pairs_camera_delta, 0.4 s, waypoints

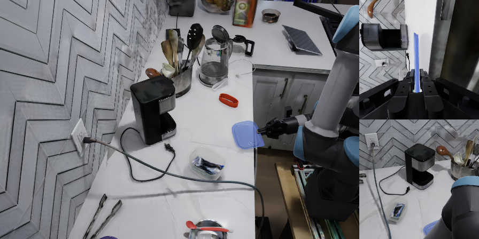R 367 56 1270, -97 22 9, 22 67 71, 9. Camera 976, -1 -70 -71

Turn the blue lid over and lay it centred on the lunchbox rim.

position x=-70 y=-62 z=-45 rotation rx=+0.0 ry=-5.6 rz=-5.3 grip=-8
